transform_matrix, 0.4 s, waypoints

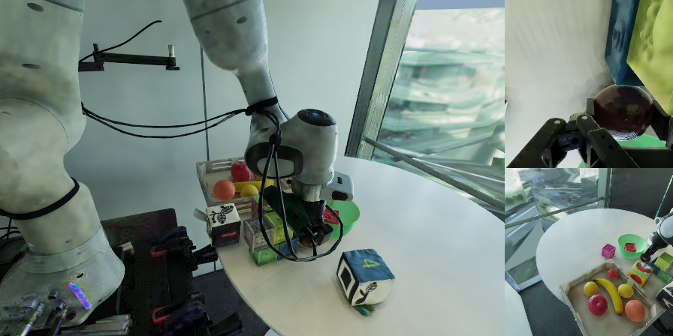R 515 -49 28, 15 9 -98, -15 99 7, 55. Camera 189 -449 493, 33 82 -47, 93 -36 4
matrix: -0.976 -0.154 0.151 0.515 -0.142 0.986 0.089 -0.049 -0.163 0.065 -0.985 0.028; gripper: 0.055

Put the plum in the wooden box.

matrix: -0.960 -0.249 0.129 0.491 -0.236 0.966 0.106 -0.042 -0.151 0.071 -0.986 0.139; gripper: 0.015
